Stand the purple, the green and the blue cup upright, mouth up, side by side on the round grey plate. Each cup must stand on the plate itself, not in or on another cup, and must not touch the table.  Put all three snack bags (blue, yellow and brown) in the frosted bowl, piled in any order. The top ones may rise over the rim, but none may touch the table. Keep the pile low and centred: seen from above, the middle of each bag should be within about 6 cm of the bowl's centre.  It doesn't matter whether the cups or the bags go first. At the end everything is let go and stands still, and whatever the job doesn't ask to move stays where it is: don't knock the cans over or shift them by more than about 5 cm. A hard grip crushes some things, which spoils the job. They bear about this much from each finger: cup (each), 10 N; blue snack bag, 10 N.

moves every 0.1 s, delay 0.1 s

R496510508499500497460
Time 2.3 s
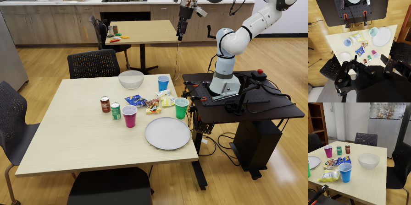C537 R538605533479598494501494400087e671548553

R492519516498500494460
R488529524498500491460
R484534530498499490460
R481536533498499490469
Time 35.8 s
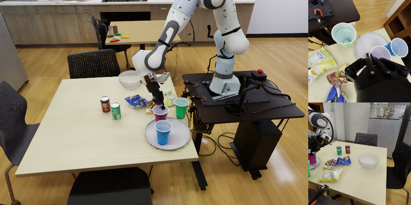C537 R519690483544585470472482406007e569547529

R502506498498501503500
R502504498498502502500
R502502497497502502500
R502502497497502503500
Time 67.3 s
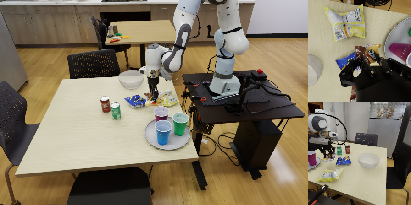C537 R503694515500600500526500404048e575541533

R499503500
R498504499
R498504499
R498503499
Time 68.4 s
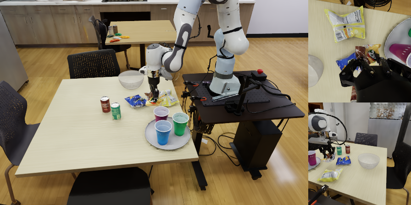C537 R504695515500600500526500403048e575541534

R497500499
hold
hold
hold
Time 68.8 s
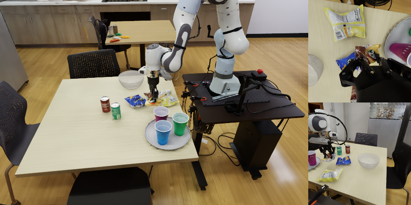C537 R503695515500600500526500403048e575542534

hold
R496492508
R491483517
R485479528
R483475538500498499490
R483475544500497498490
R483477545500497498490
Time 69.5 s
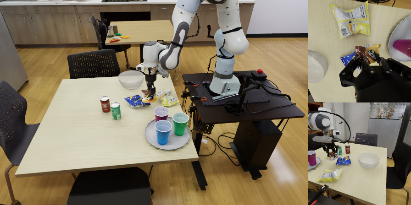C537 R497691523498600501525501403048e575541536

R484479544499497498490
R484482543499497498490
R484483542499497498490
R483484541499498498490
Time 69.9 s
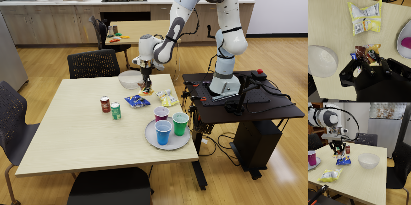C537 R490687536498600501527502404048e575541541

R483486540499498497490
R482488540499498497490
R481491540498498497490
R480494540498498498490
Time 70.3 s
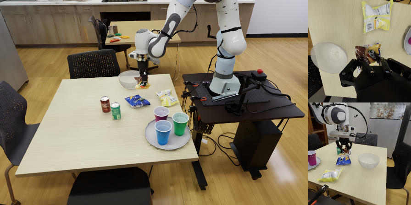C537 R485683547498600502527502404048e574541544

R479496540498498498490
R479497540498498498490
R478497539497498497490
R477497538497498497490
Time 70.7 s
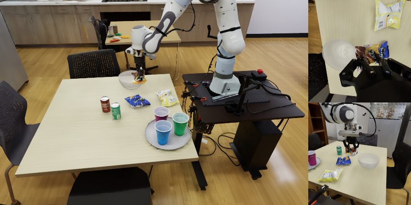C537 R478681561498600503528503404048e571543548

R477498538497498498490
R476499538497498498490
R477500538497498498490
R476501538496498498490
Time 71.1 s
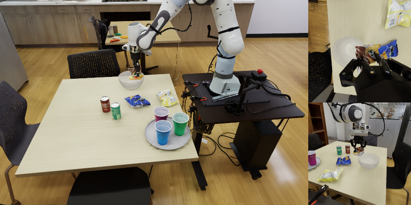C537 R472680573499600503529504404048e567546551

R475503538496498498490
R475505538496498498490
R476511536496498499490
R477517533496498499490
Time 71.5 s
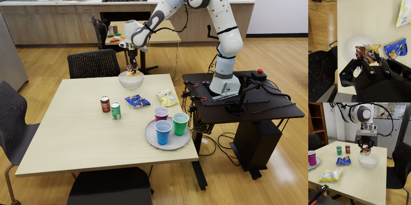C537 R465680585499600504530504405048e562551555

R483530521496498499490
R489540509496499499490
R493547500496499499490
R493546496496499500490
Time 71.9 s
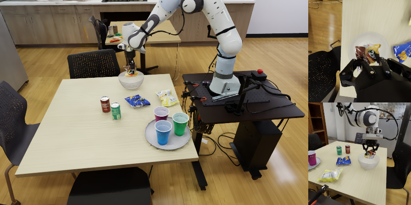C537 R462690593501600503530503405048e555559559

R493535496496499501490
R493529498496499502490
R493523499496499502490
R493520499496499502490
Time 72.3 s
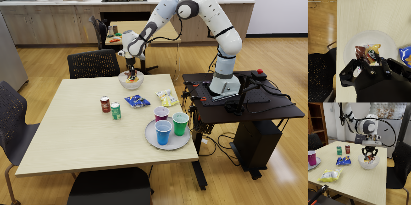C537 R462700592502600503531502405048e551565560

R494518498496500502490
R494514498496500502490
R494512498497500502490
R494510498497500503490
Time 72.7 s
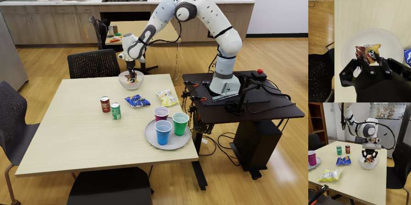C537 R462705592502600503531502405048e549568560

R495510498497500503490
R496510497496500502490
R496511497496500502490
R495508498496500502490
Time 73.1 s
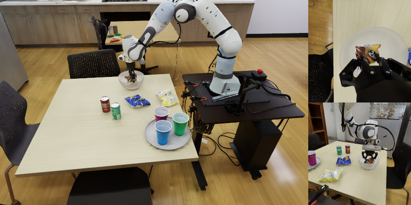C537 R461708592502600503531502405048e548570561

R495505498496500502490
R495503498496500502490
R496501498497500502490
R496500498497499502490
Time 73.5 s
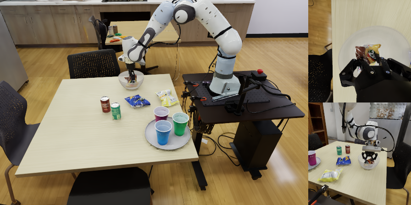C537 R461709592502600503531502405048e548571561

R496500498497499502490
R497500498497500502490
R498501499
hold
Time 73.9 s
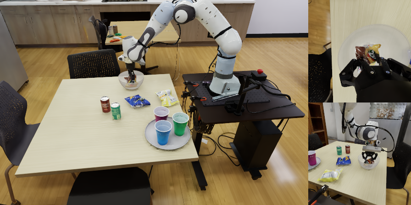C537 R460709592500600500531500405048e548571561

hold
hold
hold
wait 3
R500500500500500500531
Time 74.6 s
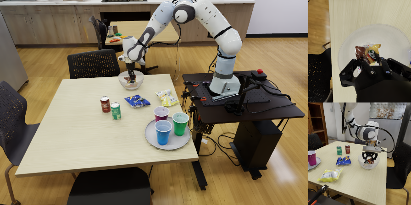C537 R460709592500600500531500405048e548571562

R500500500500500500531
R500500500500500500530
R500500500500500500521
R500500500500500500511
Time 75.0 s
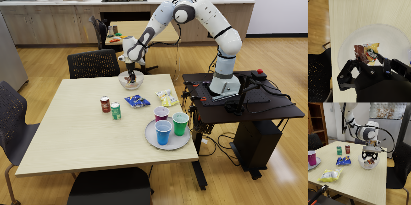C537 R460709592500600500531500405077e548571562

hold
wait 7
R500487500
R500473500
R501460500
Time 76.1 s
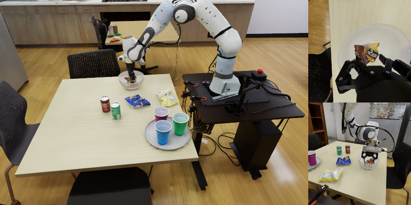C537 R460709592500600500531500405079e548571562

R504449499
R509443498
R513441498500501497500
R519449487500508496500
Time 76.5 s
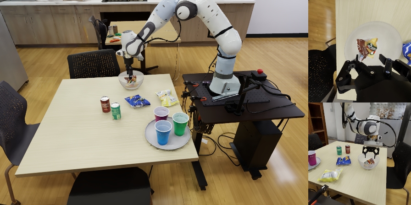C537 R456697592497600500531501405079e551566561

R524457476500515496500
R528469463500520496509
R530477455500523496509
R531484452500524496507
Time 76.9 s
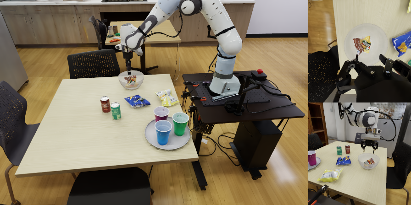C537 R457686585497600499517500401087e555558557

R531487452500525496500
R530489454500526497500
R529490455501526498500
R528491457501526499500
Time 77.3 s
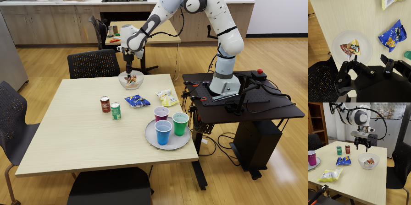C537 R461685571500600499496499400087e558554551

R527492457501526499500
R527494457501526500500
R526495457501526500500
R526497457501526500500
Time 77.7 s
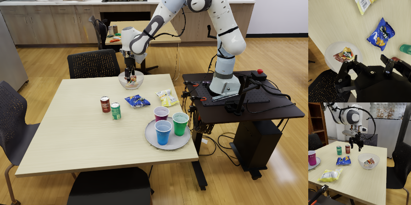C537 R464685558500600500473500404087e561552544

R526498458500526499500
R525501459500526499500
R524502462500524500500
R521501474501519500500
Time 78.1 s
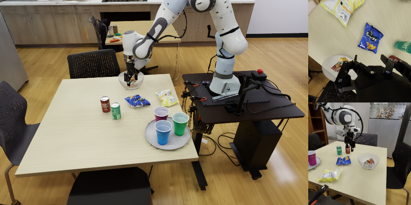C537 R468686544500600499451499413087e562550539

R520503479501517500500
R518504484501516499500
R517505486500515499500
R515506488500513500500
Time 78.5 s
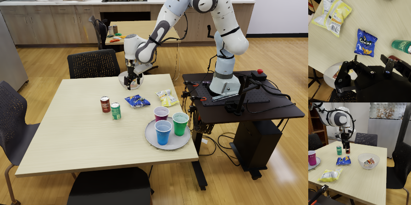C537 R471689535500600499437500423087e563550535

R513505493501509500500
R511507497501507500500
R510508500501505499500
R509509502501504499500
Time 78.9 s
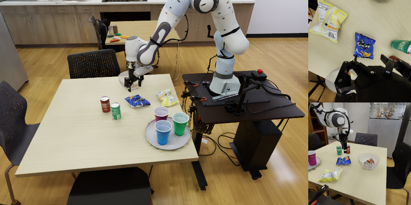C537 R472691533499600499432499427087e563550533

R508510502501503499500
R507511502501503499500
R507511501501503500500
R506508501501503500500
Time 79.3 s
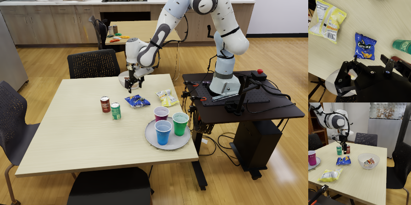C537 R473694533500600499431499427087e562551533

R506504500501503500500
R507501499
R507500499
R507499499
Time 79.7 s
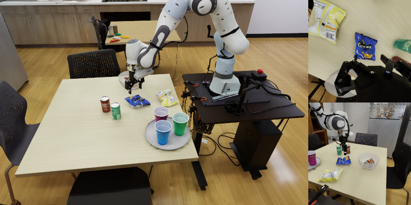C537 R473695533499600500431499428087e561552532

R507499500
R507499500
R506499501
R504498501
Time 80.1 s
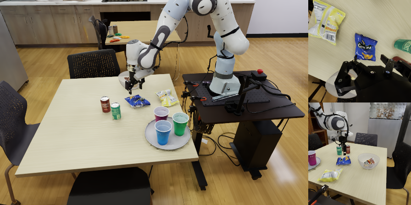C537 R473695533500600500430500429087e561552532

R503497501
R502496501
R501496501
R501497500
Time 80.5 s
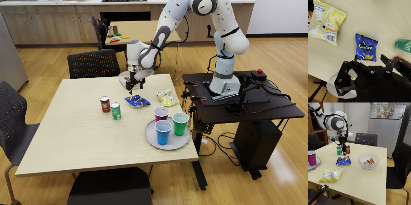C537 R474695533500600500429500429087e562552532

hold
hold
hold
hold
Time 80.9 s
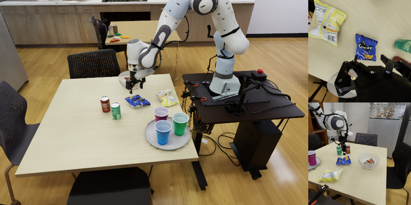C537 R475695533500600500429500429087e562552532

hold
R499514500
R499525500
R499526500
R497532500
R496533500
R494532500
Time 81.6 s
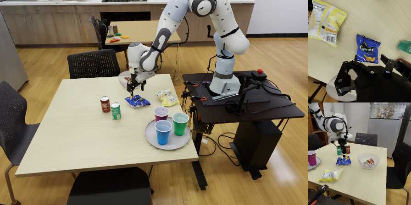C537 R476700533500600501430501429087e560554531

R493525500
R491522499
R490520498
R489519498
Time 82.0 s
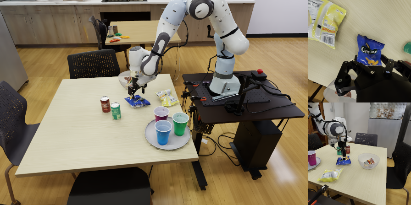C537 R477705534500600502430502429087e558557531

R489519498
R489517498
R489517498
R489518498
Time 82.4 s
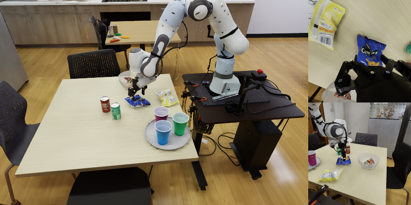C537 R477708534500600502430502429087e556558531

R490518498
R490516498
R490513498
R490510498
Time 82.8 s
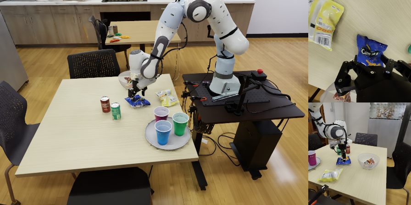C537 R477710534500600502429502429087e555560530

R490509498
R491508499
R494507500
R496504500
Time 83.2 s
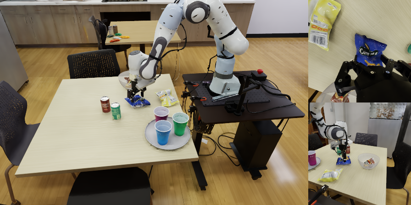C537 R475712533500600501429500429087e553562531

R499501499
R500499499
R501498499
R502498500
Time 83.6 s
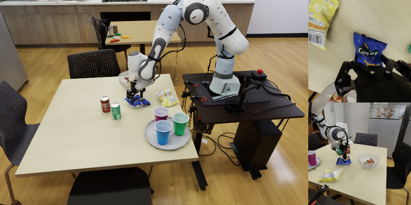C537 R474713533500600500430500429087e553563531

R502498500
R502498500
R502498500
R502498500
R502498500
R502498500
R502498500
R502498500
R502498500
R502498500
R502498500
R502498500
R502499500
R502499501
hold
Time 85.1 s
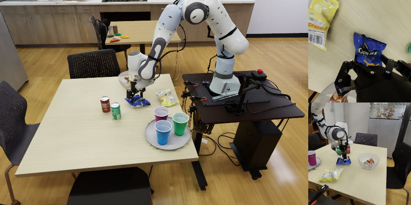C537 R474713533500600500430500429087e553562531

hold
hold
R500500501500500499460
R499501501500500500460
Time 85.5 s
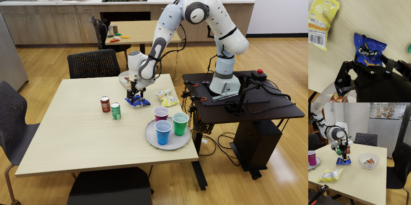C537 R474712533500600500430500429086e553562531

R500501500500500499460
R500501500500500499471
R500501500500500499481
R500501500500500499491
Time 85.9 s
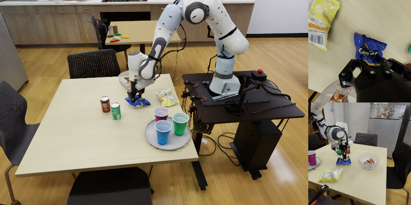C537 R474712533500600500429500429045e553562531

hold
hold
hold
hold
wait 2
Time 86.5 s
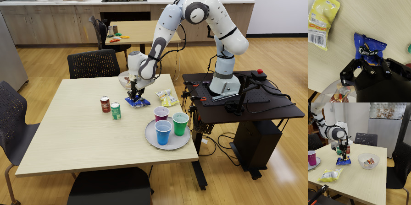C537 R475712533500600500429500429045e553562531

hold
R498492500
R498484500
R498466500
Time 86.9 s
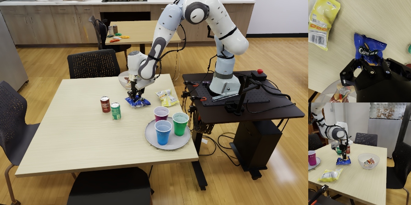C537 R475712533501600500429501429045e553561531

R498450499
R500441499
R502440500
R506457501
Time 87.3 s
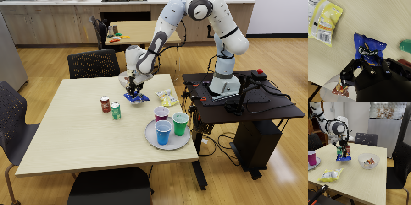C537 R472699533501600499430500429045e558556531

R509474502
R509489503
R508497504
R506498504
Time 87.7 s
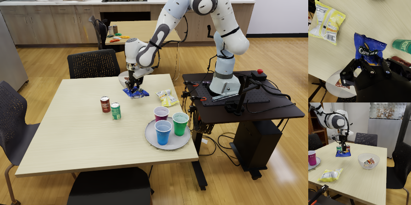C537 R473693532501600499430500429045e562552532

R504497503
R503496502
R501496501
R500497500
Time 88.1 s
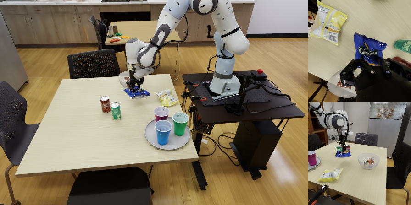C537 R474693533502600500430501429045e562551532

hold
hold
R498501500
R499502500
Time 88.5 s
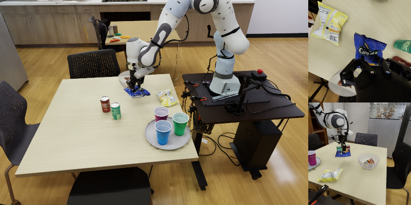C537 R475692533501600500429501429045e563550533

hold
hold
hold
hold
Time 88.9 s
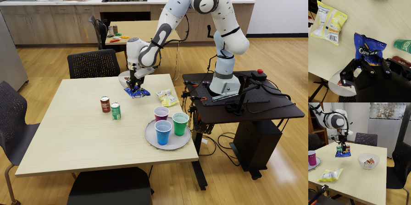C537 R475692533500600500429501429045e563550533

hold
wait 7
R497491508500503500500
R495482517500506500500
R492476529500509500500
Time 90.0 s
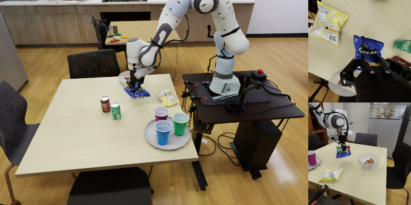C537 R474692534500600500429500430045e563550533

R491473538499510500500
R492474543499511499500
R493476545499511498500
R493479544498512498500
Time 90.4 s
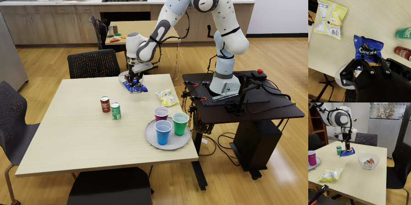C537 R471686546498600501422499438045e564549536

R493482543498512497500
R492484542498512497500
R491486542498512497500
R490489542498512498500
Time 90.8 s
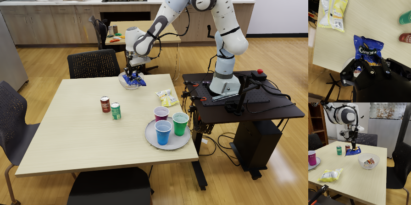C537 R469683559498600502416500446045e564548540

R489492543498512498500
R488496543497512498500
R487499543497512498500
R486503543497512498500
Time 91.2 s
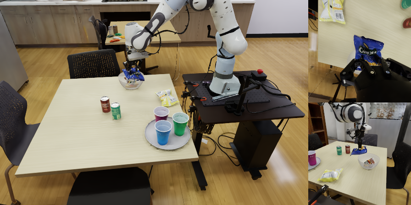C537 R466680574498600502410499457045e563550544

R485505543497512498500
R485513538497512498500
R486519532497511498500
R488519521497508498500
